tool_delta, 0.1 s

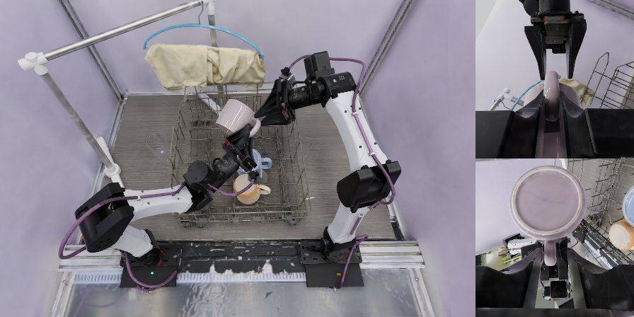R 58 597 483, -89 44 9, 44 90 1, 37. L 22 609 444, 72 -36 59, 42 91 4, 17. Camera 953, -2 87 50, 100 2 0

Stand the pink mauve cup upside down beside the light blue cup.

R495494510502501496499 L500500500500500500483
